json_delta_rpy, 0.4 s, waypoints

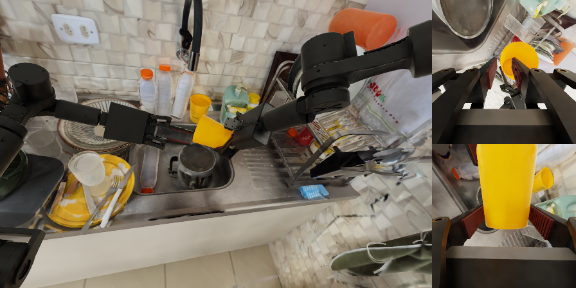R 547 -15 290, 54 14 -83, 78 -46 43, 74. L 564 95 281, -7 -96 -26, 60 -24 76, 29. Camera 161 179 721, 62 -29 -73, -20 -96 21

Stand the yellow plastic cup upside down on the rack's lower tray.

{"right": {"position": {"x": -8.7, "y": -60.9, "z": 7.6}, "rotation": {"roll": -16.5, "pitch": 4.1, "yaw": 4.2}, "grip": 0.77}, "left": {"position": {"x": -7.9, "y": 34.1, "z": -9.1}, "rotation": {"roll": 15.8, "pitch": -8.7, "yaw": -3.2}, "grip": 0.50}}
